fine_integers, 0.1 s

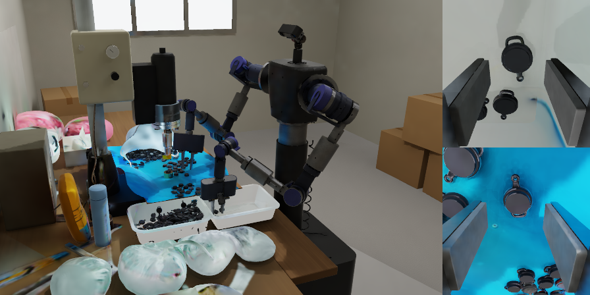R 457 -153 138, 15 21 -97, -82 57 -1, 36. L 408 171 42, 0 -14 -99, 100 0 0, 36. Camera 935 1678 930, -32 -88 -34, -94 34 0
45741,-15268,13805,-13415,25728,1700,3605,40805,17088,4228,21471,21448,-1537,3628

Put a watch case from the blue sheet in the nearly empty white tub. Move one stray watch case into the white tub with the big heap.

46125,-14831,12863,-13458,25806,1564,3463,40809,17006,3533,21480,21448,-1500,3473
